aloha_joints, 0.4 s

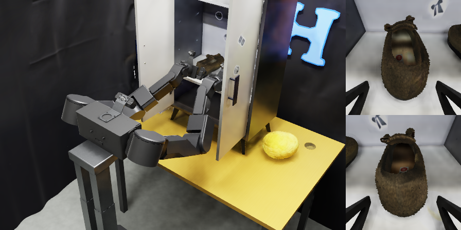R joints -62 -1 24 -65 -11 -23 56, 833 -95 373, 93 0 -37, 0 -100 -1, 99. L joints 63 -1 -27 64 14 25 -56, 837 102 379, 93 0 -37, 1 -100 2, 99. Torso joints 80. Base. Camera -700 -1011 1379, 63 53 -56, 64 -77 0
[1.100, -0.015, -0.471, 1.126, 0.240, 0.433, -0.978, 0.99, -1.073, -0.015, 0.425, -1.135, -0.183, -0.395, 0.984, 0.99, 0.080, 0.000, 0.000, 0.000]

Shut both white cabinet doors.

[1.006, -0.056, -0.501, 1.380, 0.171, 0.498, -1.128, 1.00, -0.984, 0.022, 0.455, -1.385, -0.118, -0.448, 1.140, 1.00, 0.080, 0.000, 0.000, 0.000]
